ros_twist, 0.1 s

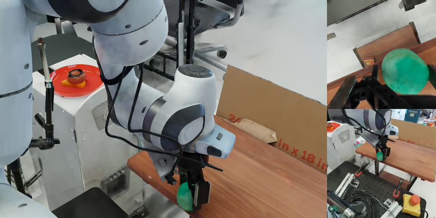R 442 84 31, 0 0 -100, 34 94 0, 73. Camera -45 -404 751, 53 64 -56, 77 -64 0

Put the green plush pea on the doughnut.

twist: {linear: {x: 0.002, y: 0.001, z: 0.004}, angular: {x: 0.00, y: 0.00, z: 0.00}}
gripper: {position: 0.033}
